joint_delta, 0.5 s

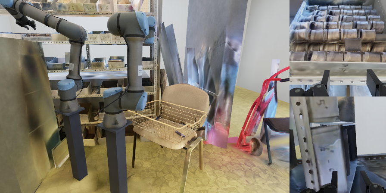R joints -73 -94 -91 -1 110 -89, 668 -77 815, 80 60 -10, 12 0 99, 30. L joints 36 -78 -76 -110 28 82, 78 757 826, 69 55 -47, 63 -78 0, 50. Camera -669 -865 647, 82 49 -29, 52 -86 0

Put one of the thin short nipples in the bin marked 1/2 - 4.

R400600357348575525507 L500500500500500500499
